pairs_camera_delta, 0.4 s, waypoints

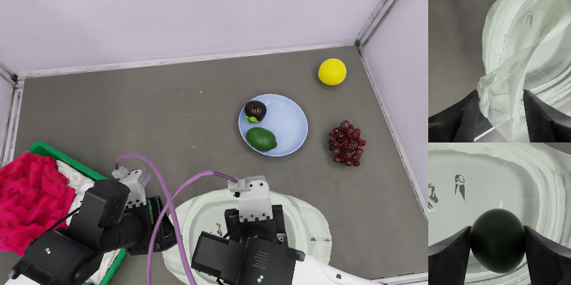R 97 189 586, 18 -21 96, 97 -14 -21, 55. L -97 198 590, 52 6 85, 83 -26 -49, 46. Camera 757, 0 -38 -93

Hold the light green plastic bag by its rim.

R: position x=-1 y=+11 z=+82 rotation rx=+4.1 ry=-2.4 rz=+1.1 grip=-40 | L: position x=+0 y=+0 z=+0 rotation rx=+0.2 ry=+0.1 rz=+0.6 grip=-46
